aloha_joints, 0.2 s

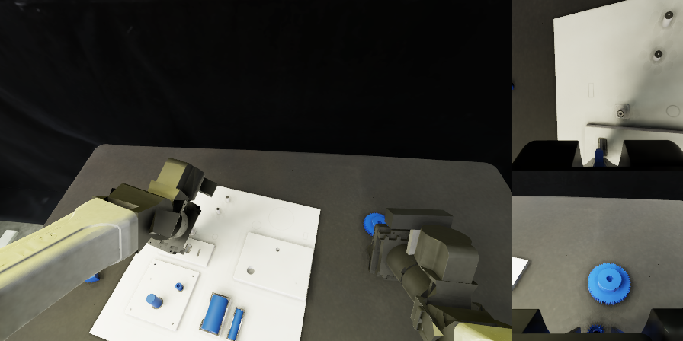R joints -1 102 46 20 -3 -2, 432 -251 23, 81 4 -59, 5 -100 0, 35. L joints -16 112 81 -39 -19 3, 399 199 45, 39 23 -89, -20 -92 -33, 7. Camera 198 -25 569, 62 9 -78, 10 -99 -3
[-0.272, 1.963, 1.414, -0.680, -0.336, 0.060, 0.10, -0.018, 1.780, 0.804, 0.343, -0.054, -0.040, 0.48]

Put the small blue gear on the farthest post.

[-0.278, 1.951, 1.396, -0.646, -0.344, 0.067, 0.00, -0.018, 1.780, 0.804, 0.343, -0.054, -0.040, 0.47]
